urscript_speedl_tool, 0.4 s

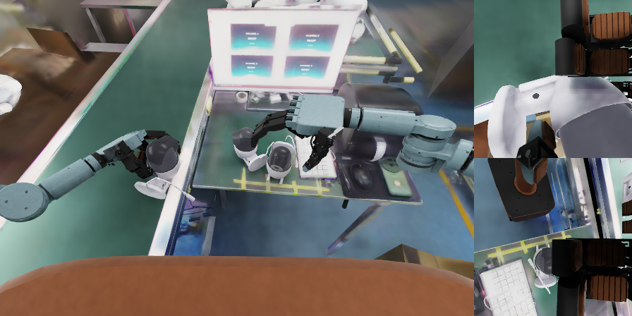R 127 431 354, -1 99 -16, 73 -11 -68, 121, tips -78 -50 122, -114 -186 107, -89 -199 103, -14 -81 60, 5 -91 52. L -213 497 364, 51 77 -38, 25 29 92, 82, tips -69 65 112, -94 165 114, -68 172 112, -12 82 61, 8 91 52. Base. Camera 692, -1 79 62, 100 1 0

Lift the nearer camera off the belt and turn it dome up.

speedl(in_tool([0.000, 0.000, 0.000, 0.00, 0.00, 0.00]), a=5) # right
rq_move(39) # right
set_thumb([0.000, 0.000, 0.000]) # right
set_index([0.000, 0.000, 0.000]) # right
set_middle([0.000, 0.000, 0.000]) # right
set_ring([0.000, 0.000, 0.000]) # right
set_little([0.000, 0.000, 0.000]) # right
speedl(in_tool([-0.003, 0.000, 0.008, 0.04, -0.14, -0.03]), a=5) # left
rq_move(192) # left
set_thumb([0.000, 0.000, 0.000]) # left
set_index([0.000, 0.000, 0.000]) # left
set_middle([0.000, 0.000, 0.000]) # left
set_ring([0.000, 0.000, 0.000]) # left
set_little([0.000, 0.000, 0.000]) # left
set_base([0.000, 0.000, 0.000])
